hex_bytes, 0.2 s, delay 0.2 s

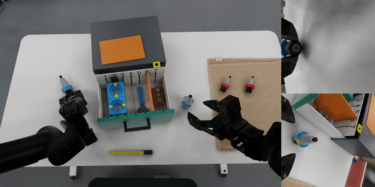R 197 775 269, -42 64 64, 83 0 55, 67. L -294 832 348, -37 65 67, -87 -1 -49, 29. Camera 850, -1 92 39, 100 1 0

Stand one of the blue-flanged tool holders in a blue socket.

8008008008008008004DF778807784800800800FFF
